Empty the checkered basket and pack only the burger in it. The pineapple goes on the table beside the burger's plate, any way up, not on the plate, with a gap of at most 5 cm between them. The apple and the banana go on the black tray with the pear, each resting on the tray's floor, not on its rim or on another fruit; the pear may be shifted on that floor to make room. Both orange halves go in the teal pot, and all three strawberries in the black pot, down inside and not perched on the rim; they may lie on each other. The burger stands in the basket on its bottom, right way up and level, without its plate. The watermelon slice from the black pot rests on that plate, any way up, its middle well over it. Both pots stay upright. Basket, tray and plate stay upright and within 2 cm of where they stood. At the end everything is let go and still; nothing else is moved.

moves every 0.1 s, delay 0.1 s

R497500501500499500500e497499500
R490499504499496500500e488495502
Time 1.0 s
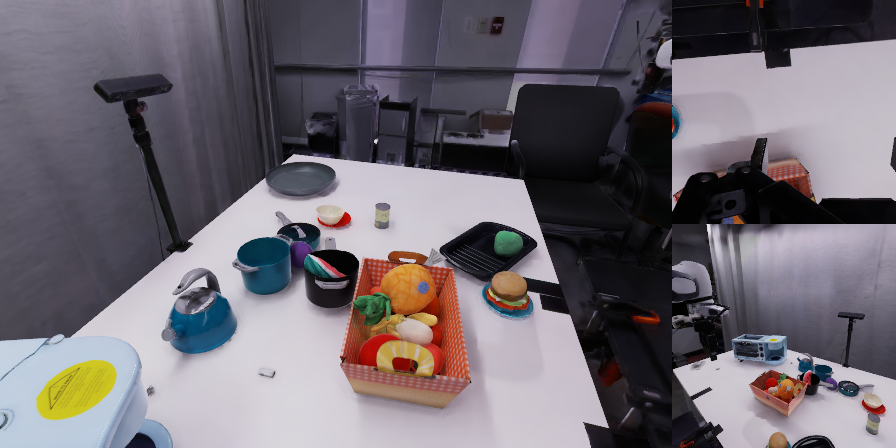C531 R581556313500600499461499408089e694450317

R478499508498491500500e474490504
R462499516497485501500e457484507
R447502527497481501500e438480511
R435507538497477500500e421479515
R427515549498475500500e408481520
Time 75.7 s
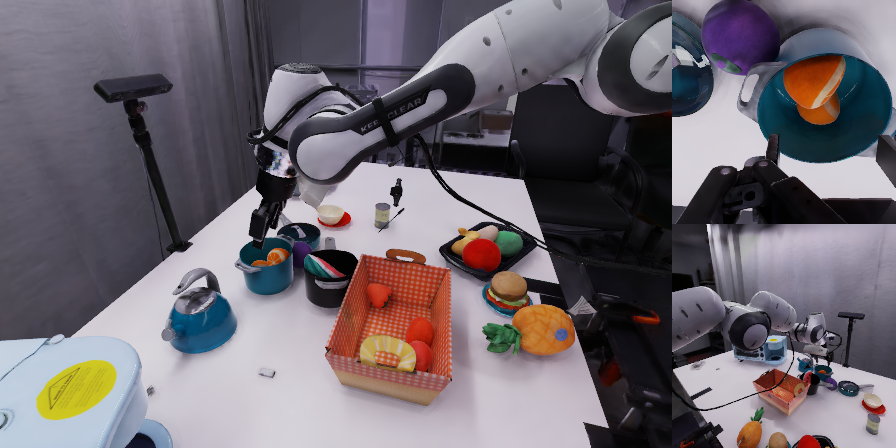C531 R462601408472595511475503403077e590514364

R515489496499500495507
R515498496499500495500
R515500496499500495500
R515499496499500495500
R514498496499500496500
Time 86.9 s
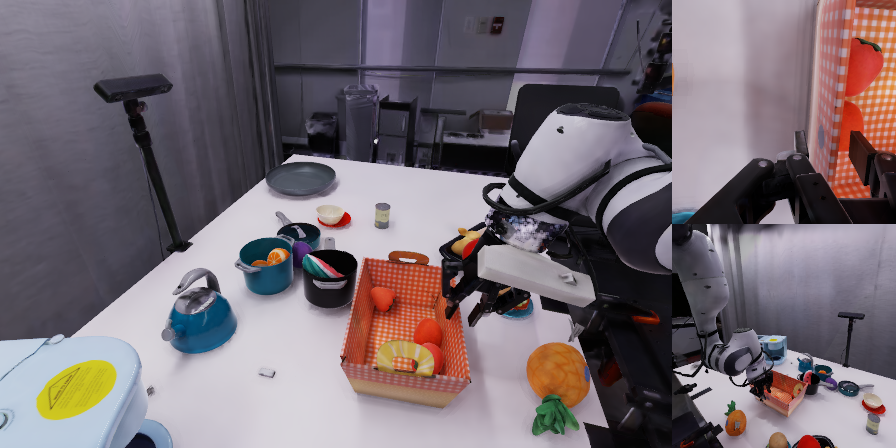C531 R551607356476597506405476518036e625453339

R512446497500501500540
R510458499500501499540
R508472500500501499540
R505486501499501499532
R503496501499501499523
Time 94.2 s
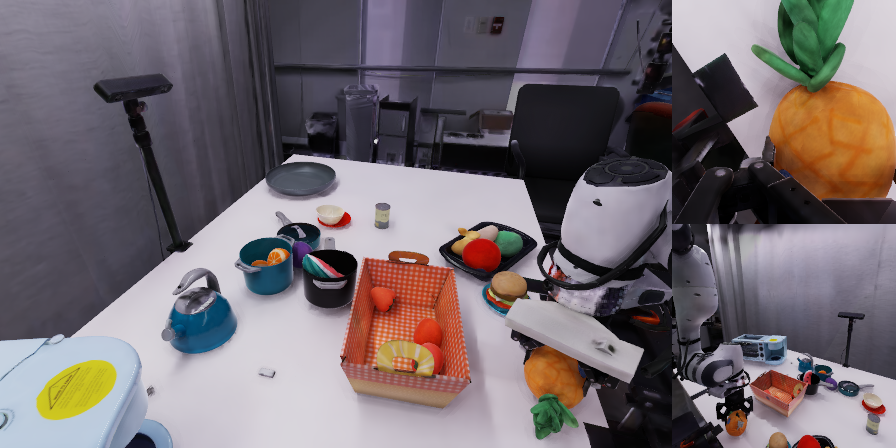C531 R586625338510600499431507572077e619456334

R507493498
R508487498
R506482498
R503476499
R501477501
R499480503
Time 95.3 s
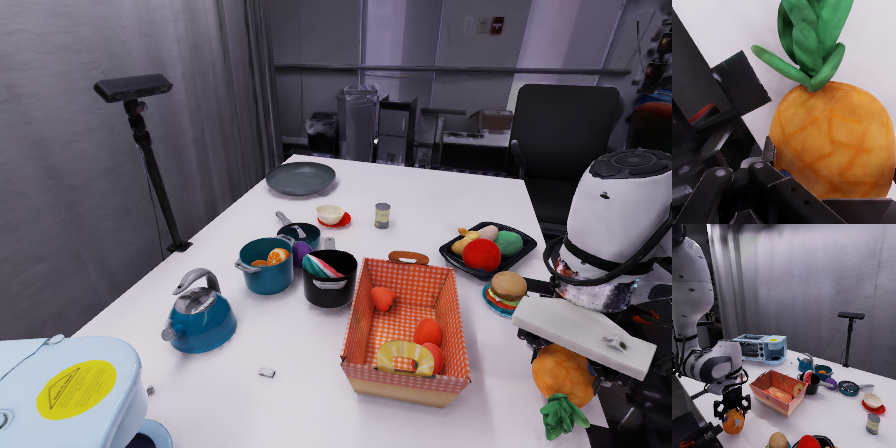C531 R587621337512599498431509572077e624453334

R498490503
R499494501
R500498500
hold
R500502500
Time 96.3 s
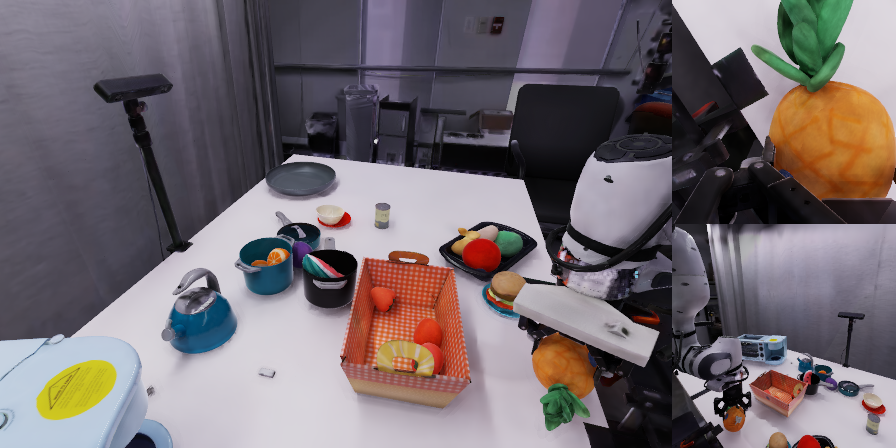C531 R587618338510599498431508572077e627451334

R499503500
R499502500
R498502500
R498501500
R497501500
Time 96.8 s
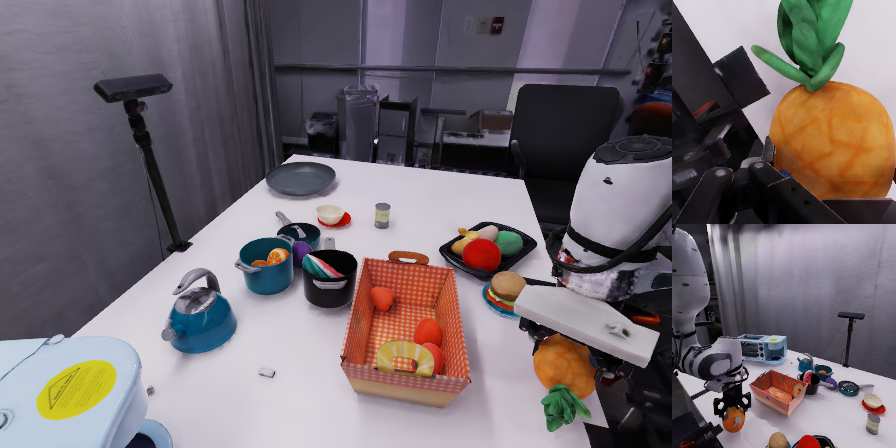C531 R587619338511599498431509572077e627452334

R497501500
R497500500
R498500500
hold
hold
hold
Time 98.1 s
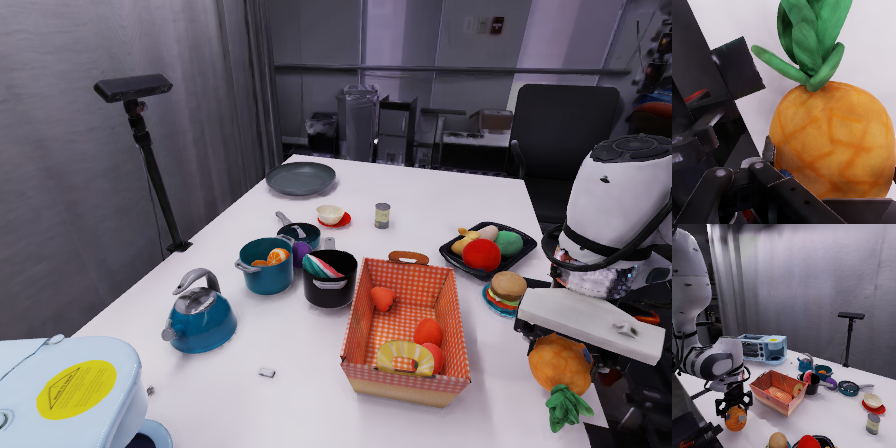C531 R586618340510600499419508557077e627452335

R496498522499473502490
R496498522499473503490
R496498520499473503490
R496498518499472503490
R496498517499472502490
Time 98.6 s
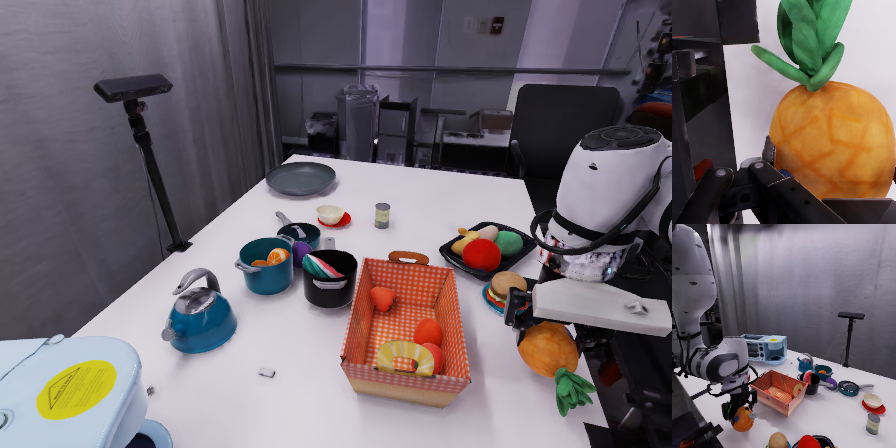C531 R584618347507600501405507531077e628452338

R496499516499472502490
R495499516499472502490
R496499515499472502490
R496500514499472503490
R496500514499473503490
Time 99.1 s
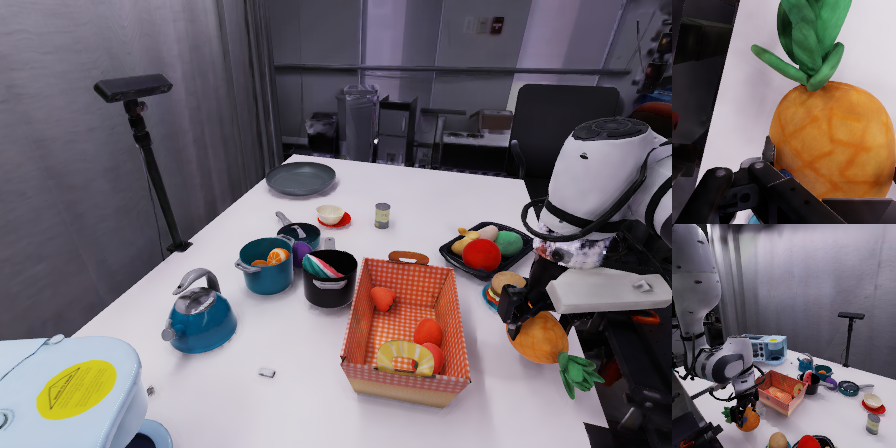C531 R583617353504600501400504493076e629452343

R497501513499473503490
R497501512499472502490
R497501511499472502490
R496501511499472502490
R494508516499479502490
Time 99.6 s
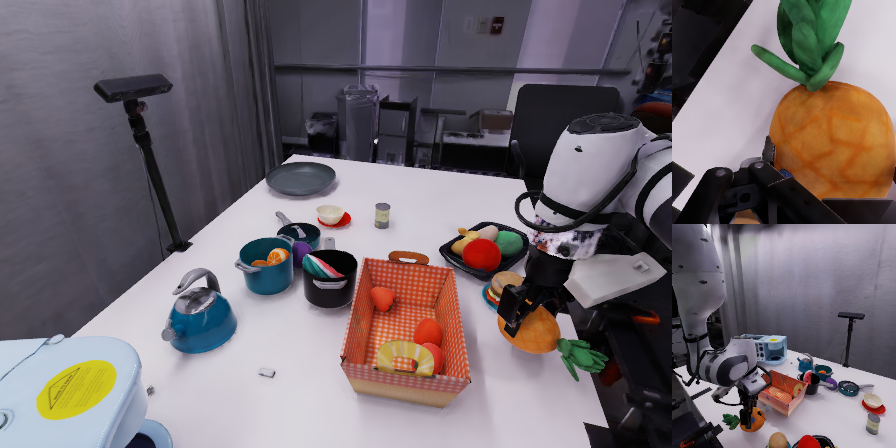C531 R582617357502600501407502463076e629453347

R493515520499486502490
R495521516499492501490
R498526510499495501490
R500521505500497500490
R501515501
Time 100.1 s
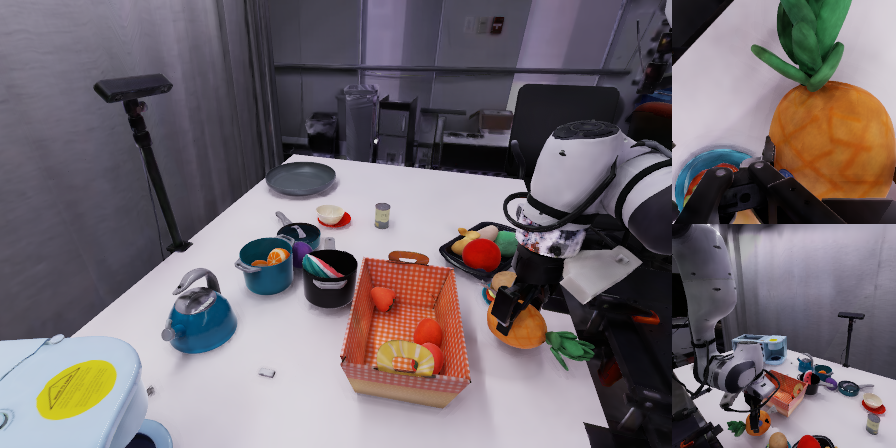C531 R580622362500600500413500450076e626456352

R499508499
R499503499
R499501500500499501514e500502504
R499501500500499501512e500502505
R500501500500500501512
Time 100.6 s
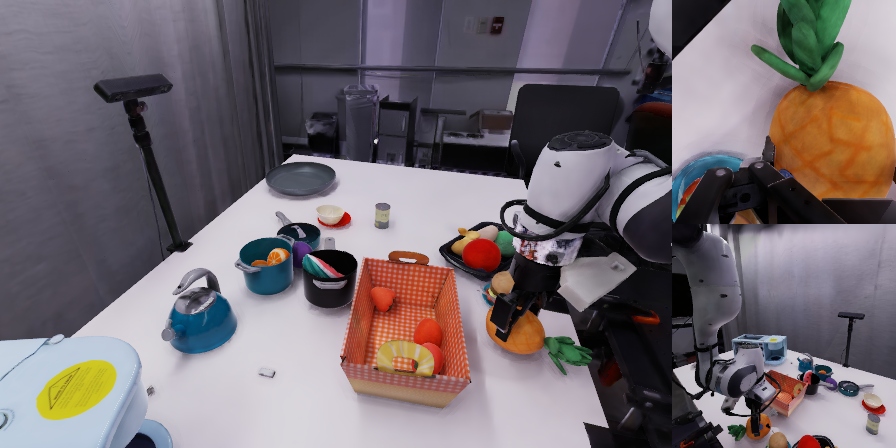C531 R581625363501600500415501448081e622458353

R500502499500501501507
R503494499
R505486499
R504472499
R505460500
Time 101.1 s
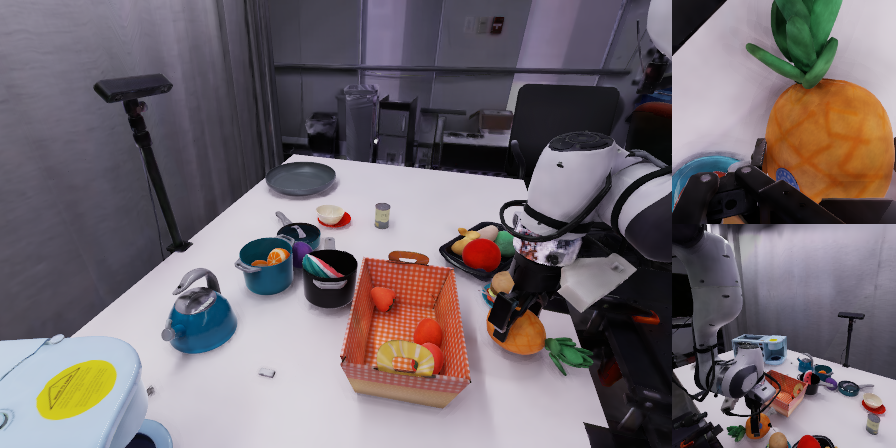C531 R579624362499600499414499449088e625457353

R509442502
R513430504502499498500
R516428505503498497500
R519430506505497497500e562468404
R521449505505497497500
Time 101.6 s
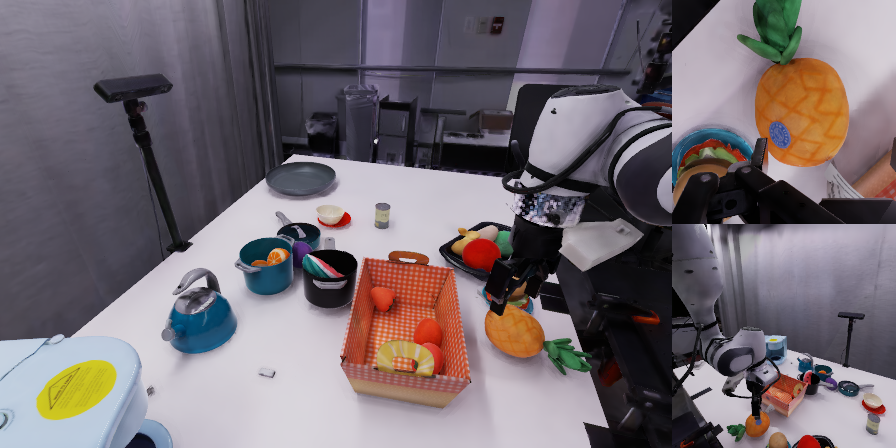C531 R575604362497600496413496451088e639449344

R521468504505498497500
R521485502503498497500
R518494500501499497500
R515498499
R512498499
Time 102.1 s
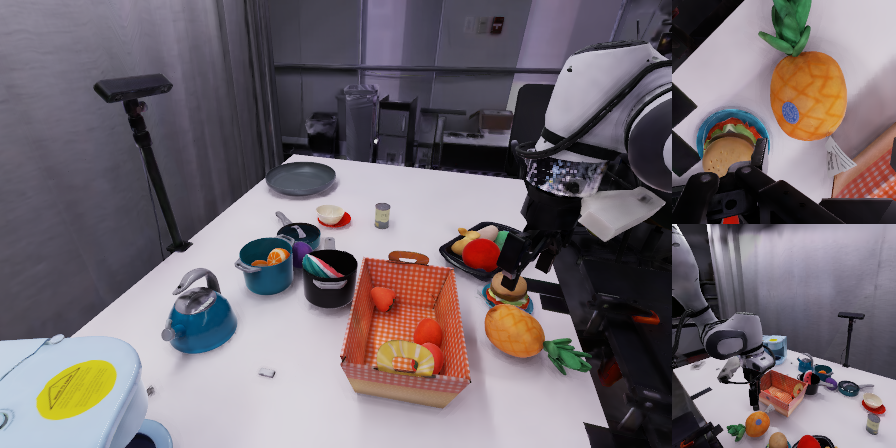C531 R578597363498600500414498449088e647445330

R509497500
R506496501
R504497501
R502498500
hold
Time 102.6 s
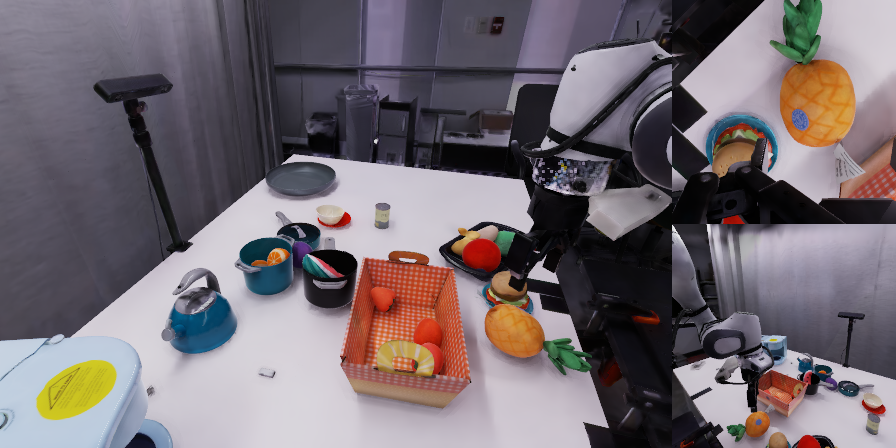C531 R580596362500600500414500449088e648444328

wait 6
R498501500
R498501500
R498501502e498500504
R498501510e498500509
R499501521499500501500e497501516
R500501534e497501525
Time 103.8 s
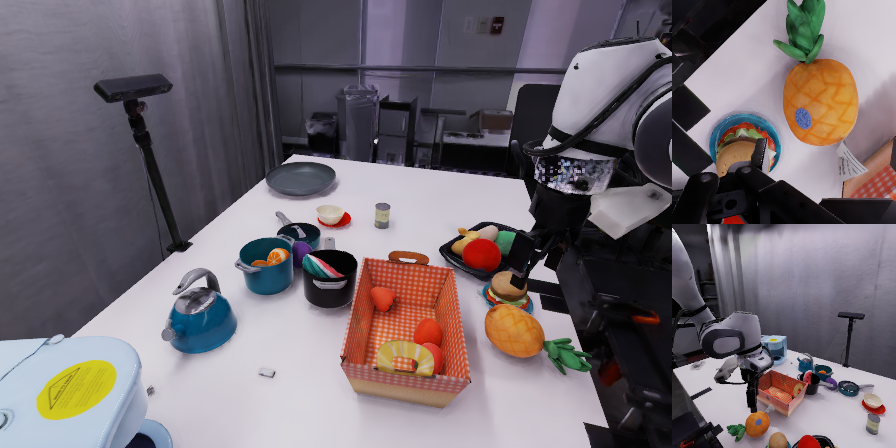C531 R581596364500600500414500450088e649444329

R503503545499499502500e495502532
R506507550e492503536
R510510552e490505536
R512512550500498499500e488506534
R512512544501498498500e487506529
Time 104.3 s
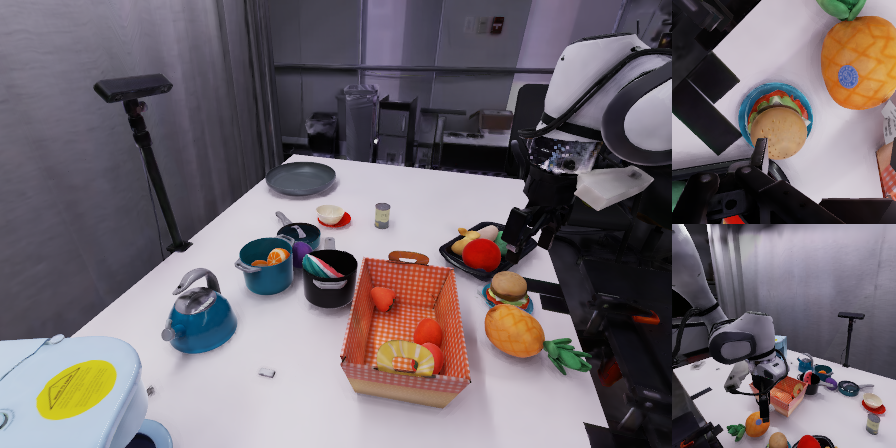C531 R587596382499600498413498450088e649445336

R507511533502498498500e488505522
R502509519502498499500e490504515
R497507510
R495505505
R495504505
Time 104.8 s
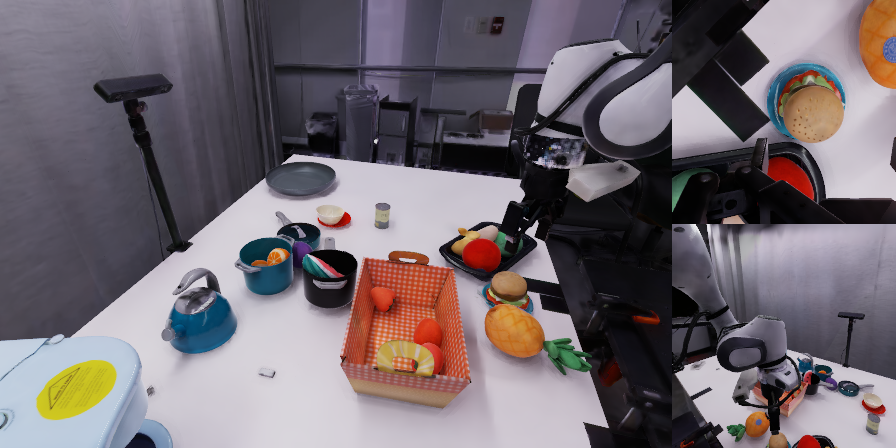C531 R590598389500600498413499450088e647445341

R496503505
R496503506
R497503505
R498503503
R498502502
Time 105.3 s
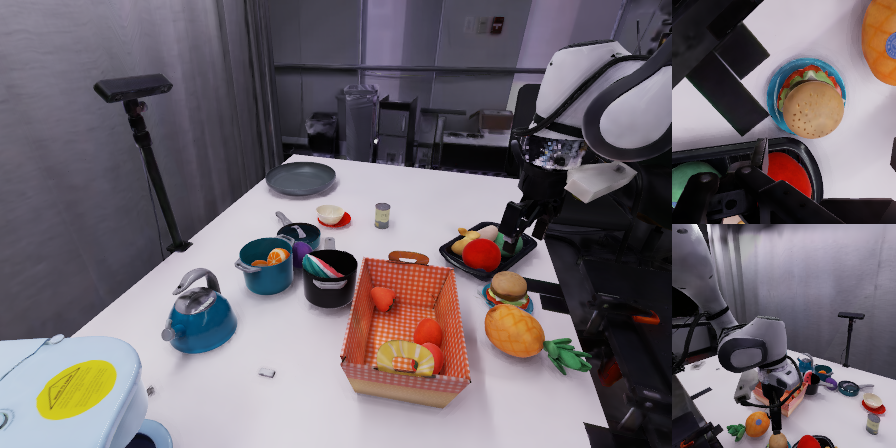C531 R589599390500600500415500448088e647446342

R499501500
hold
hold
hold
hold
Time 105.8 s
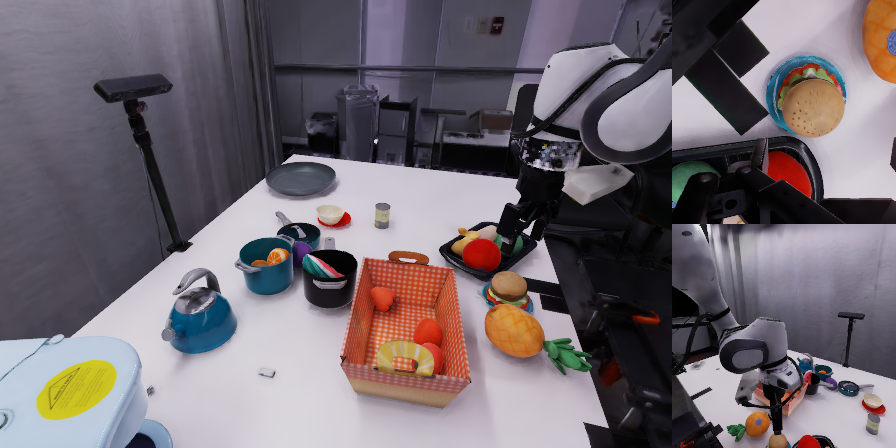C531 R589599390500600500414500449088e646446343

hold
R499511500
R498523501
R499538500
R500549499
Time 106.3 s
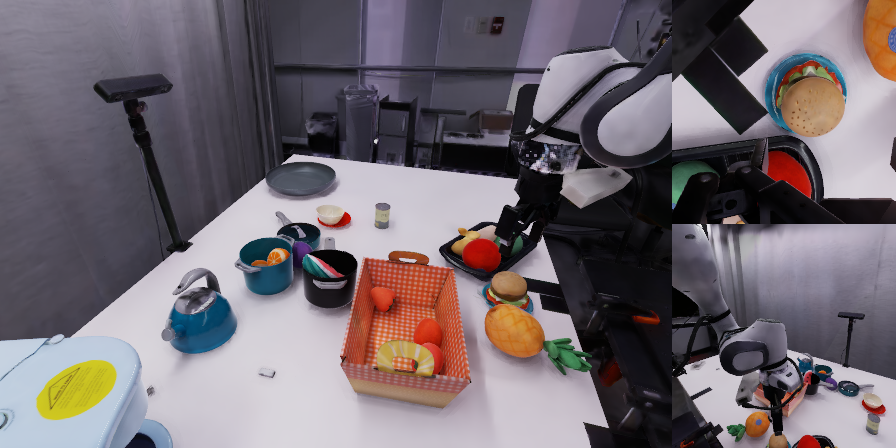C531 R588602390499600501414500449088e643448346

R500549499
R500547500
R499544501
R498531501
R499526501
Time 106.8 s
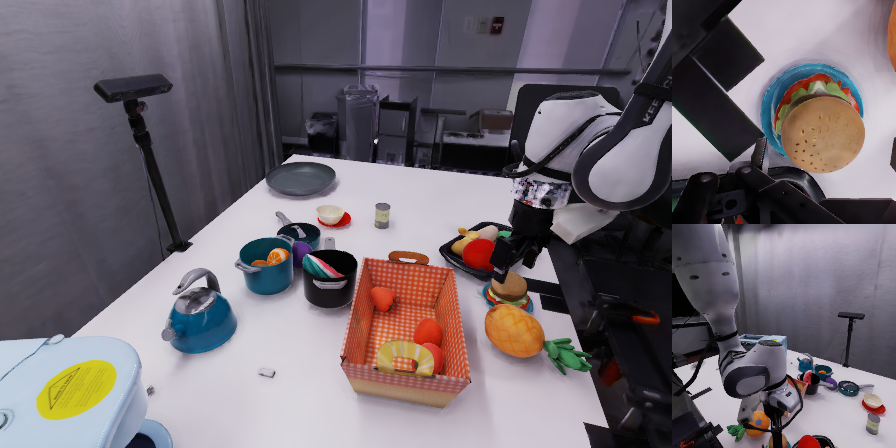C531 R589618389500600500414500449088e632454356

R499522501
R500515501
R500510500
R500506500
R500503501
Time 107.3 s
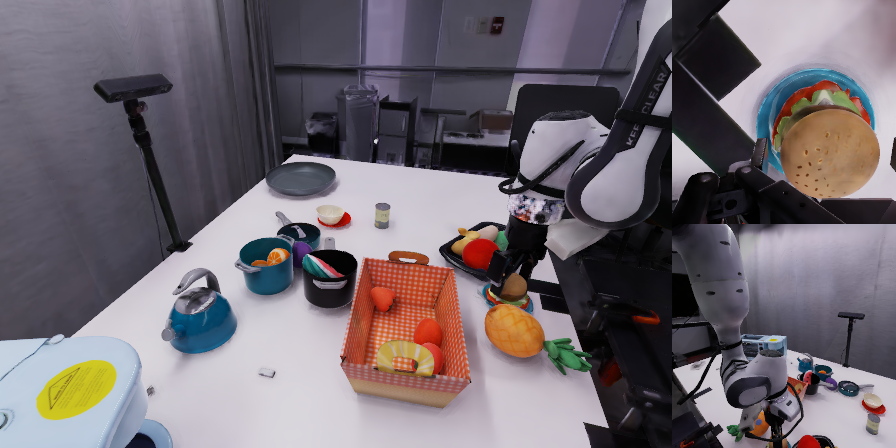C531 R589623389500600500414500449088e628458360

R500502501
R501502501
R501501501500500500460
R501501500500500500460
R501500500500500500460
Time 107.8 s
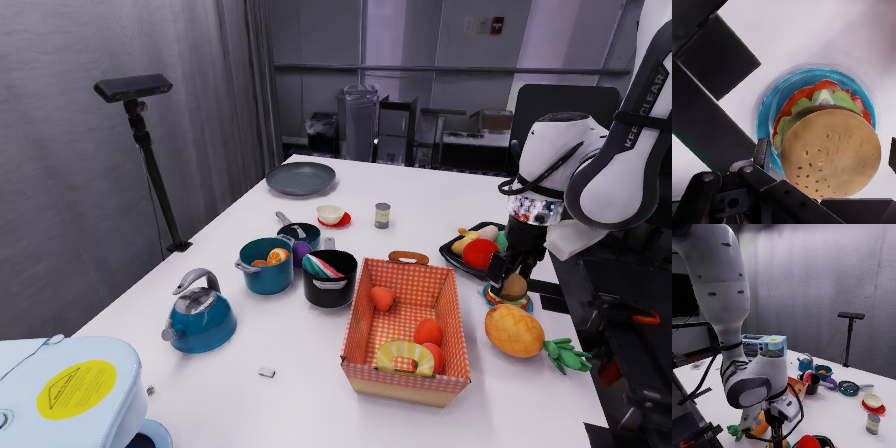C531 R589624389500600500414500449081e627459360

R501499500500500500460
R502499499500500500460
R502498499500500500460
R503492498500500500460
R504485497
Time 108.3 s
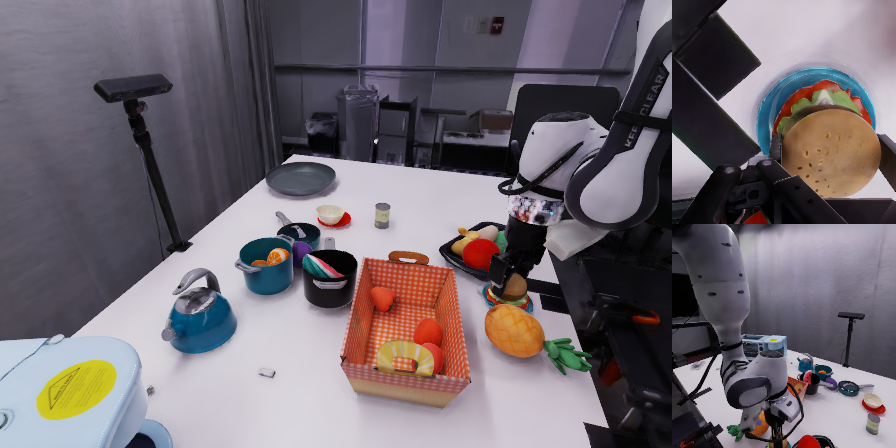C531 R589624390500600500414500449069e627458360

R502479499
R501474500
R503476498
R505480496
R507486494
R508489492
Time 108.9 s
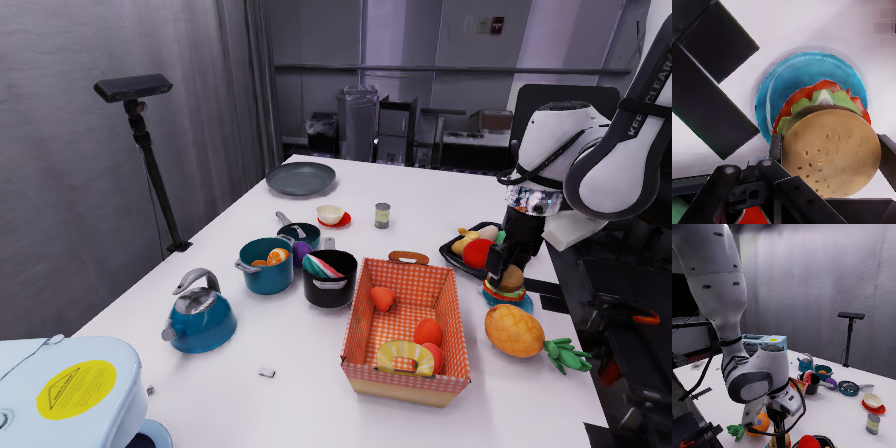C531 R587619392499600502414500449069e630456358

R509491492
R508491492
R507491494
R505493497
R503495499
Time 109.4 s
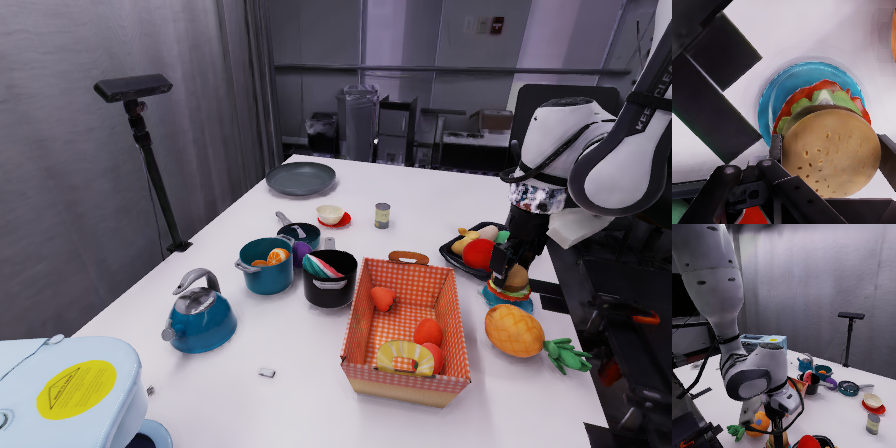C531 R589617390500600500414500449069e632455357

hold
hold
R499503500
R498503500
R498503501
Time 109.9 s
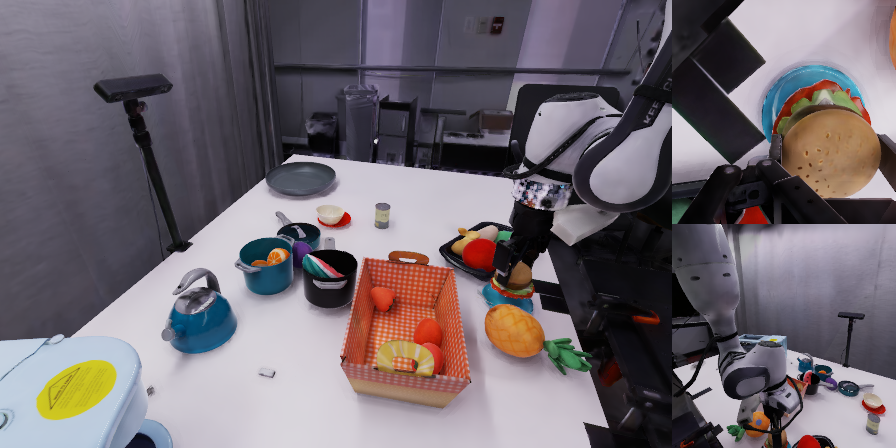C531 R589616389500600500414500449069e633454355

R499503501
R499503501
R499503501
R499503501
R498503501
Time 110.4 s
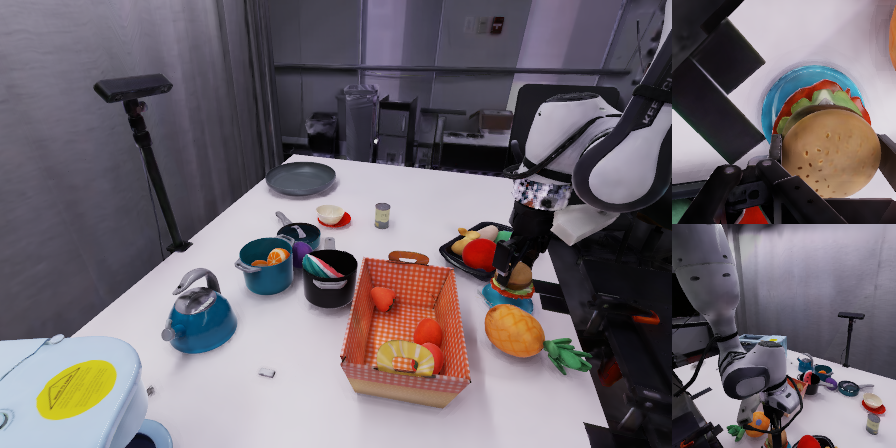C531 R589616389500600500414500449069e633454356

R498502501
R498501502
R497501502
R497500502
R498500502
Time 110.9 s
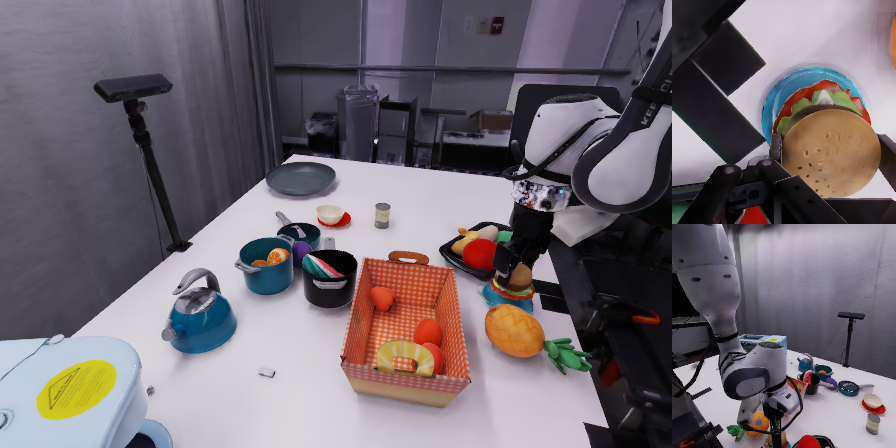C531 R589617389500600500414500449069e633454356

hold
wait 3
R500486498
R501473497
R487456491500498500490
R476442484500496499490
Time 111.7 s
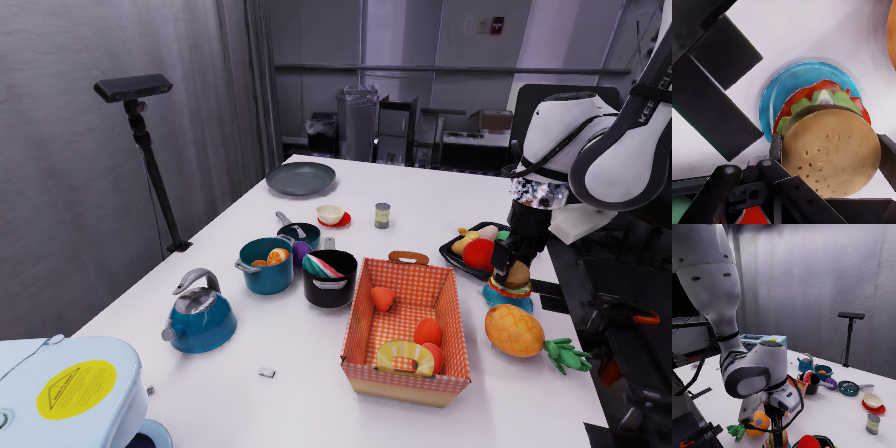C531 R588615390499600500414500449069e634453354

R468443479500495499490
R465450477500495499490
R466460477500497499490
R478473482
R477479483500499498490
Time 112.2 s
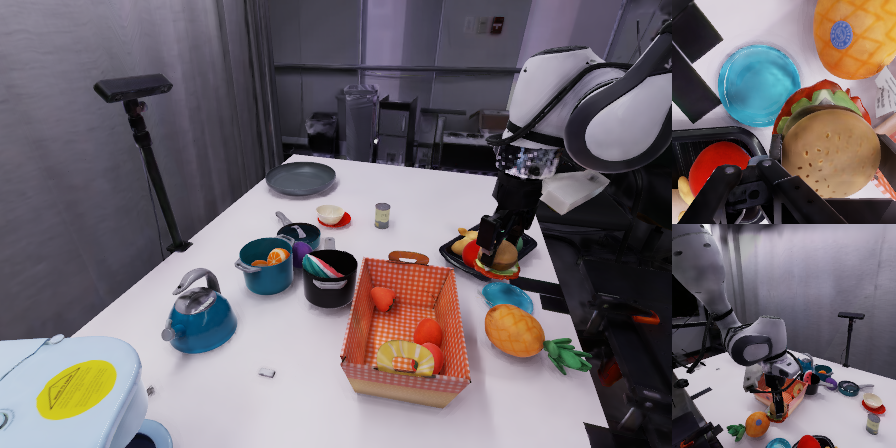C531 R573598383498600500419499442069e641448343

R474482483500499498490
R467481481500498498490
R474484484
R472487484500499498490
R470491483500499497490
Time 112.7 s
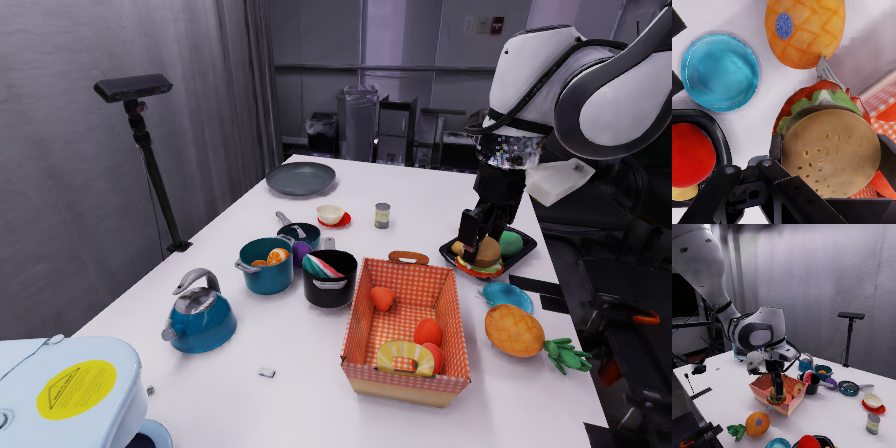C531 R562592377498600500422498438069e640447341

R464492482500498497490
R471495486500499497490
R469498486501498497490
R468501487501498497490
R463501484502497497490
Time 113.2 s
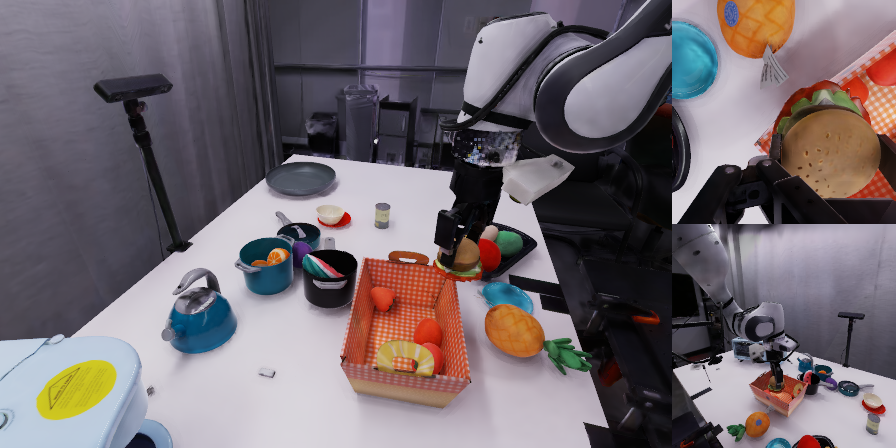C531 R549590370497600499425497434069e635449342

R470502488502498497490
R468503488502498497490
R466504488502498497490
R462505486502497497490
R469505489502498497490
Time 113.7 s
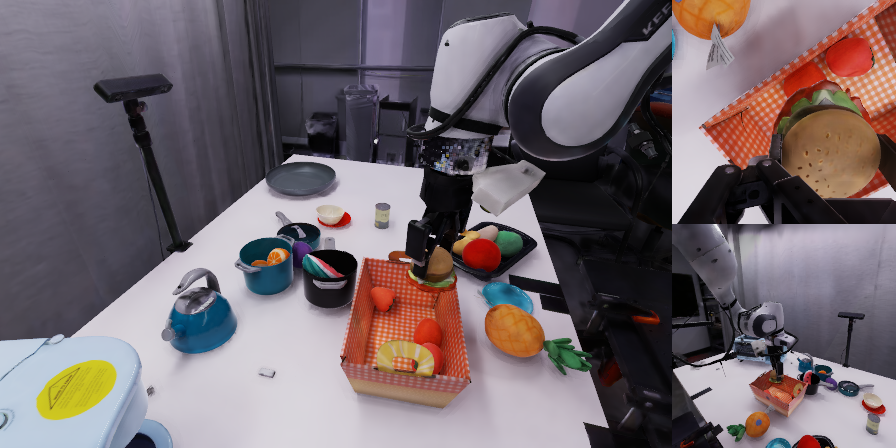C531 R537590364497600499428497431069e629452343

R471515491502499497490
R473525493502499496490
R473532494502499496490
R479542497502500497490
R485548501502501497490
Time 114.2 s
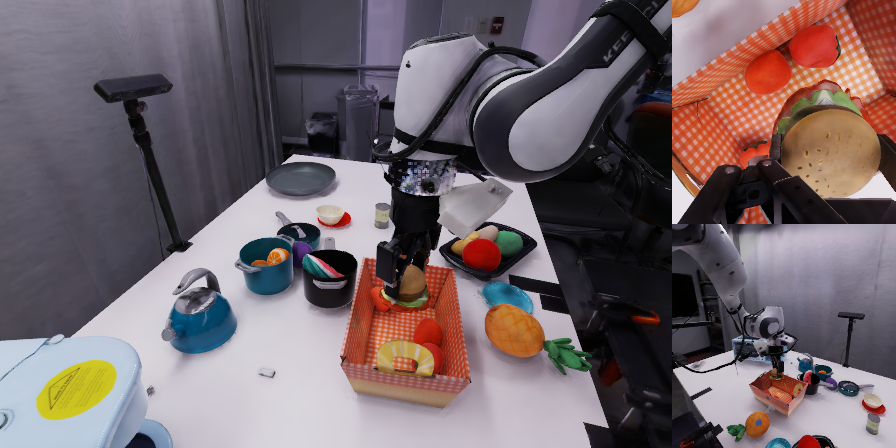C531 R526596359498600498431497427069e619458346

R490548505503502498490
R493544506503502500490
R494539506503502500490
R495533505503502500490
R495528505503502500490
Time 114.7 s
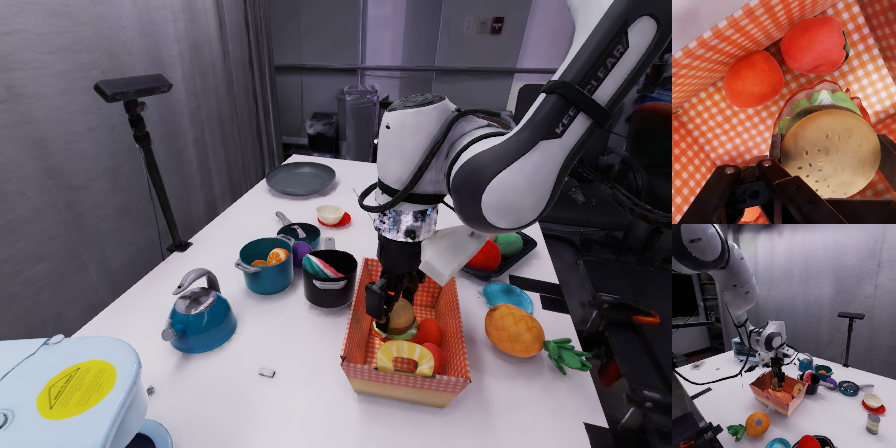C531 R525614358501600497431498427069e609468350

R495525505503501501490
R496524505503501501490
R498517505503501501490
R499511505503502500490
R499505505504502500490
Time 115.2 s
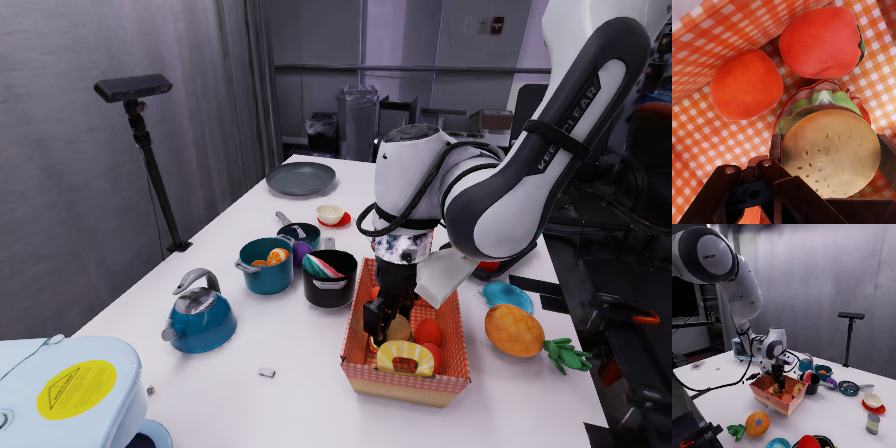C531 R524621358500600497431498427069e605472352

R498502505504502500490
R499503504503501500516
R499503504503501500516
R500503504502501500516
R501503503502501500511
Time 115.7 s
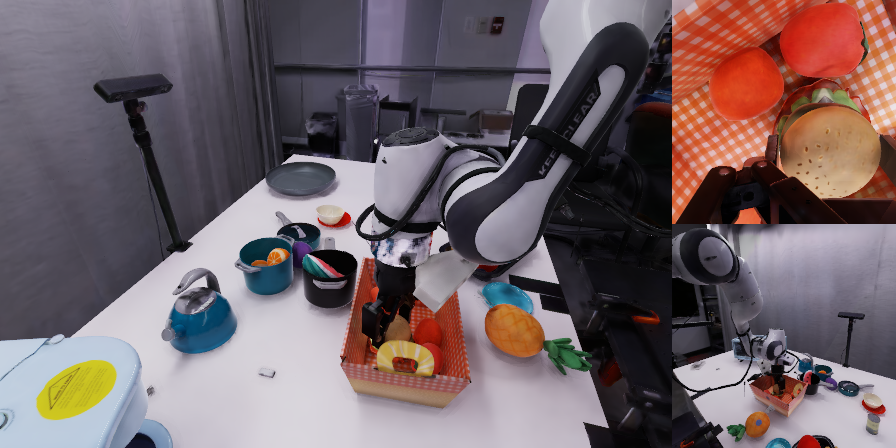C531 R524622358501600499431500428083e604473351

R502494501
R504485499
R503472498
R504460499
R506443498
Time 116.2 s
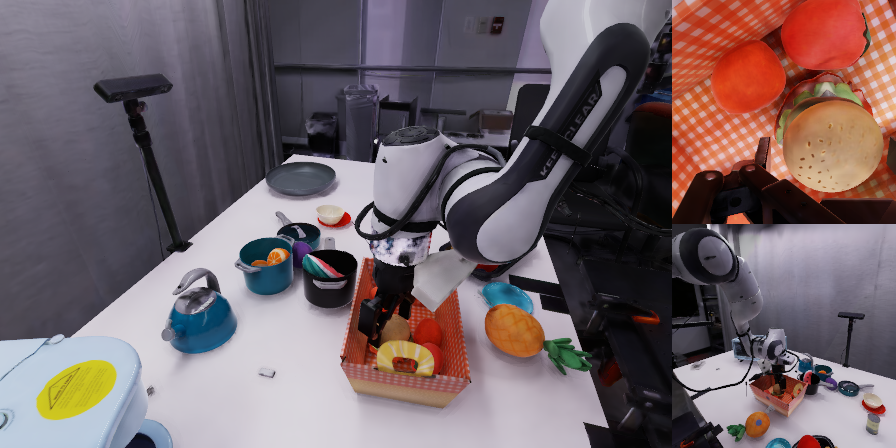C531 R523620359499600501430500428084e605472351

R510430496
R512427495498500498488
R514429495498500498488
R517451495497499497490
R519472494497499497500
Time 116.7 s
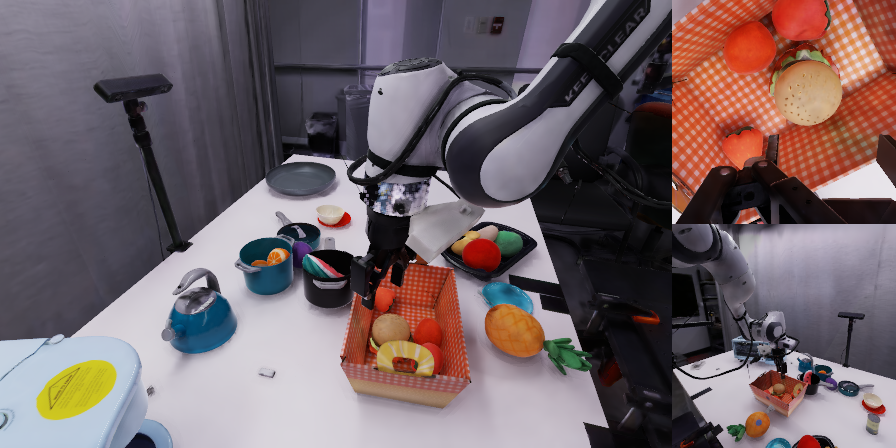C531 R519597361498600503429501429072e613463347

R520488494497498497500
R519496493496498497500
R517497493496498497500
R515496494496498498500
R513494496497498498500
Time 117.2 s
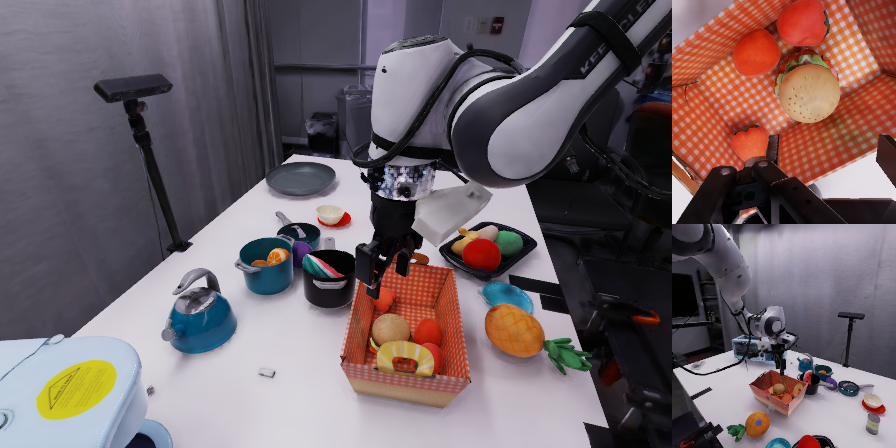C531 R521596360499600501430500429073e616460346

R509494497
R506495498
R502497499
hold
hold
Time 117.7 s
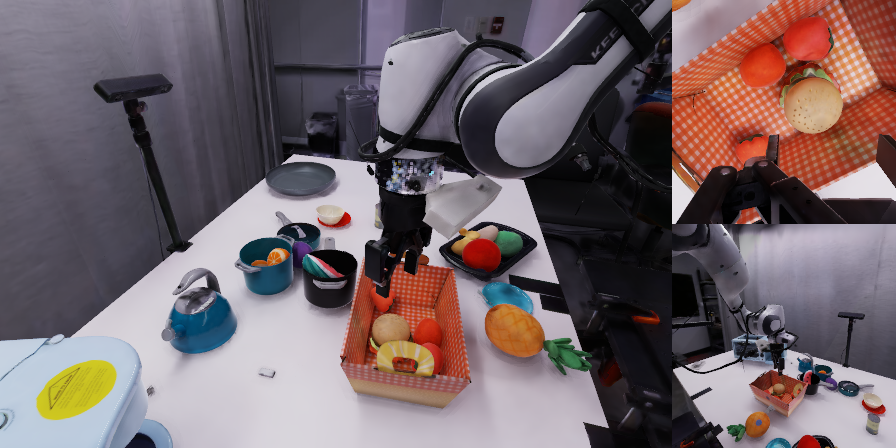C531 R524594359500600500431500428073e618459346

R498502501
R498502501
R498502500
R498502500
R498502500
R498502500
R498502500
R498502500
R498502501e498501500
R496502502500499501500e498502501
R494501504499496502500e497502501
R491501506498494502500e496503502
R487500509498491504500e495504503
